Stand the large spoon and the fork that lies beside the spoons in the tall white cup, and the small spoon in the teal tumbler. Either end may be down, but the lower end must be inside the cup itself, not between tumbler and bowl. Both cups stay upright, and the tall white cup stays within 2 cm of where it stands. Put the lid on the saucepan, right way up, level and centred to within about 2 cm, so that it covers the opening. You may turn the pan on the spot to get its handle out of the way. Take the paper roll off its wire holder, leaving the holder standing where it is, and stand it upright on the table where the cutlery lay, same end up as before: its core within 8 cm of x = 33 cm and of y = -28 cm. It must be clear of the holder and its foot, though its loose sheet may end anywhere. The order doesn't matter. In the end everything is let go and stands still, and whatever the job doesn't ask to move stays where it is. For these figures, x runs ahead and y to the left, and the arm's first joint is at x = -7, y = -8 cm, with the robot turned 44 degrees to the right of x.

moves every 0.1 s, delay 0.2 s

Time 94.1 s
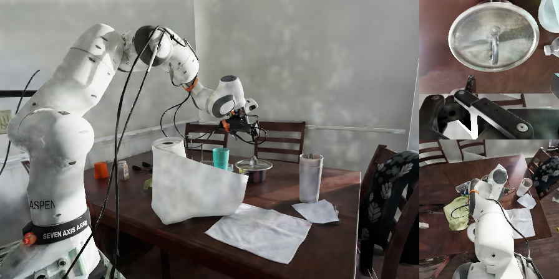C511 R541563541527585546413500549085e449469433

hold
hold
hold
hold
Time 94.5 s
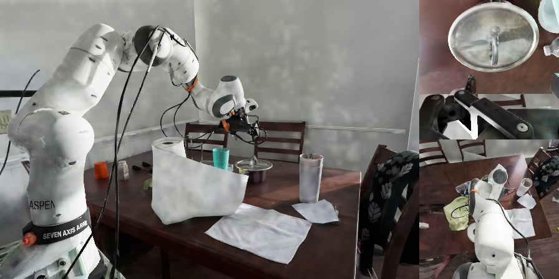C511 R541563541526585546413500549085e449469433

done
